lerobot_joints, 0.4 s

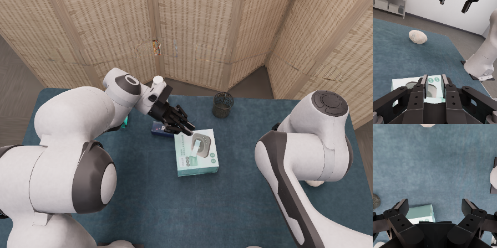R joints 1 -40 -1 -153 0 113 46, 332 -250 301, 0 0 -100, -100 1 0, 85. L joints 5 16 -8 -123 -57 96 74, 446 16 218, -38 -84 -40, -91 24 35, 22. Camera 75 24 1047, 43 0 -90, 4 -100 2
{"right_j1.pos": 0.6, "right_j2.pos": -40.2, "right_j3.pos": -1.1, "right_j4.pos": -153.2, "right_j5.pos": -0.4, "right_j6.pos": 112.6, "right_j7.pos": 45.8, "right_grip.pos": 100, "left_j1.pos": 4.7, "left_j2.pos": 15.8, "left_j3.pos": -7.9, "left_j4.pos": -123.1, "left_j5.pos": -57.4, "left_j6.pos": 96.0, "left_j7.pos": 73.8, "left_grip.pos": 26}

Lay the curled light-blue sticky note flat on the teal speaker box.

{"done": true}
